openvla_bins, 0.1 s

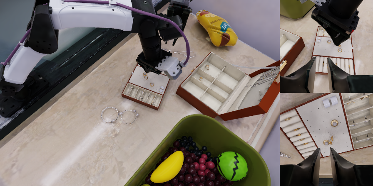R 38 -89 673, 22 56 80, -67 68 -30, 19. L 113 -193 653, -27 92 -27, -96 -26 9, 22. Camera 645, 2 -45 -89

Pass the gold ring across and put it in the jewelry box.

128 128 128 128 128 128 56 128 128 128 128 128 128 65
